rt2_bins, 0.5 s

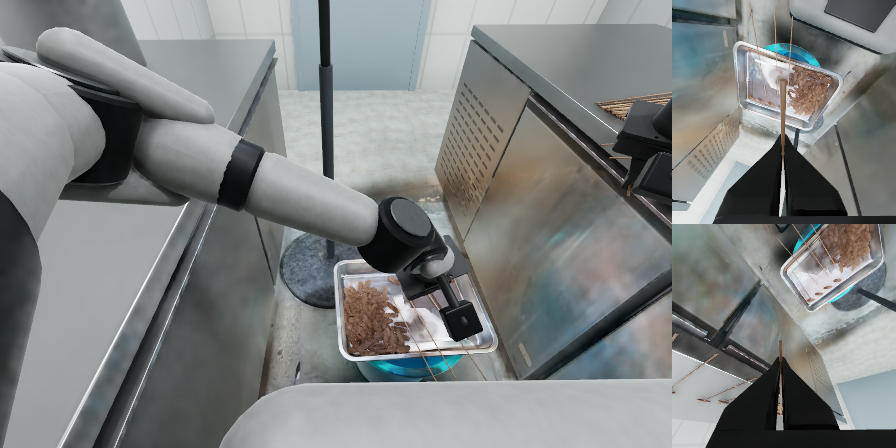R 391 -346 845, 19 -15 -97, 62 78 0, 2. L 361 -95 650, 27 -15 -95, -28 93 -23, 1. Base. Camera 68 59 1094, 70 -1 -71, -1 -100 0

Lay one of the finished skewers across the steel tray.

0 128 147 115 127 124 170 255 140 169 166 140 127 131 255 128 128 128
